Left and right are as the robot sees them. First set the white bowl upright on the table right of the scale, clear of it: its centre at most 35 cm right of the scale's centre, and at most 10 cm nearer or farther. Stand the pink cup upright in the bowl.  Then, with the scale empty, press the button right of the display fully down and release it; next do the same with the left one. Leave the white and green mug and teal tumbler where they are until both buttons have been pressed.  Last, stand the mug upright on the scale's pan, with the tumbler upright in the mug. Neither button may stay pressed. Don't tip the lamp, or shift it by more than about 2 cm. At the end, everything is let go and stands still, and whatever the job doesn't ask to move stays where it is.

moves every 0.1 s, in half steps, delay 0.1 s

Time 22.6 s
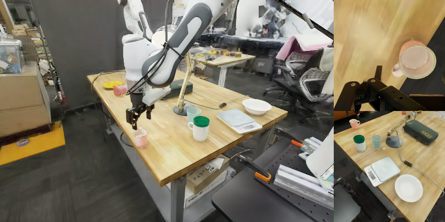C529 R468604405498600504445502417087e564471381

R486510481492504493500e480516492
R488510482492504493500e480514492
R490510482492502493500
R495510487494502493500
R502510491494500493500
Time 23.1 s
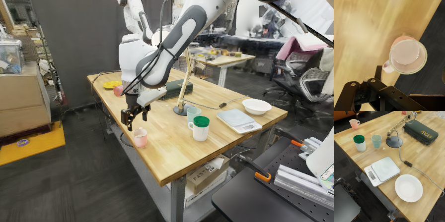C529 R463604403497600502444500417087e562474381

R507510492494500493500
R509508494496500493500
R511508494496500493500
R511506494496500493500
R511506494496500493500
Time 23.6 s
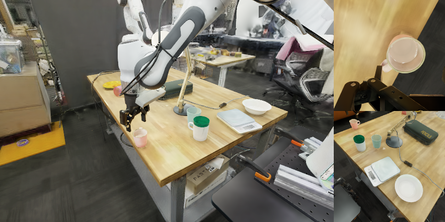C529 R463605403497600501444499417087e562475381

R509504494496500493500
R505504497
hold
hold
hold
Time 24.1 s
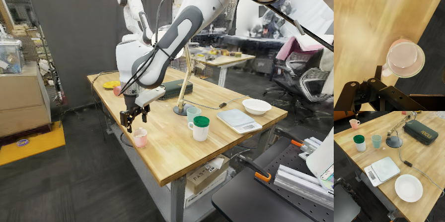C529 R464606402500600500444500417087e561475381

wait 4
R504516501
R509532502
R509532502
R505538503
R497536503
